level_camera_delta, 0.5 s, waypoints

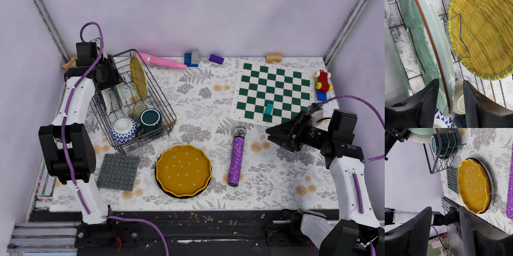R 253 759 424, -73 35 58, 35 93 -12, 36. L -263 806 662, 13 70 70, 93 -33 16, 29. Camera 979, 1 87 50, 100 -1 0

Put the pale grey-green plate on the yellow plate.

R500500500500500500501 L500500500500500500471
